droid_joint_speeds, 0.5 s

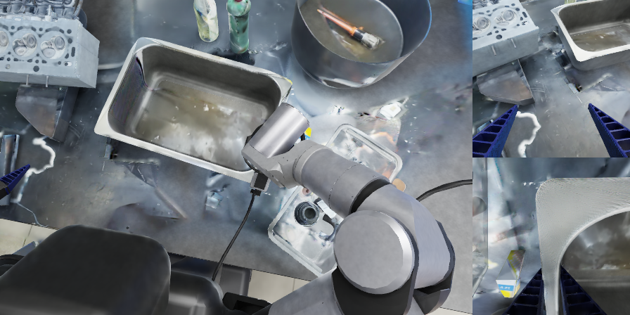R joints 40 -155 -44 -114 70 -45 -23, 399 -208 118, 14 -3 -99, 14 99 -1, 22. L joints 65 51 69 -130 125 51 136, 251 420 217, 77 -30 -57, -37 -93 -2, 103. Camera 182 -169 874, 24 6 -97, 17 -98 -2

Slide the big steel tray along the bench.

[0.16, -0.03, -0.10, 0.28, -0.12, -0.05, -0.38, 1.00, 0.00, 0.00, 0.00, 0.00, 0.00, 0.00, 0.00, 0.00]
